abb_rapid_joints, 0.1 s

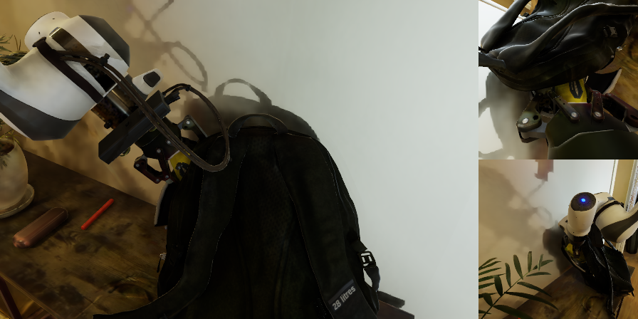R joints 10 40 -7 -103 -65 146 23, 701 -33 224, 34 -54 -77, -49 59 -64, 70. Camera 261 -336 546, 79 38 -48, 45 -89 3
MoveAbsJ [10.1,39.5,-6.5,-102.8,-64.9,145.6,22.9], vmax, fine, tool0;
g_MoveTo 70.0;

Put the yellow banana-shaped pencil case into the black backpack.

MoveAbsJ [8.9,40.1,-5.7,-102.4,-63.0,144.6,19.3], vmax, fine, tool0;
g_MoveTo 30.2;
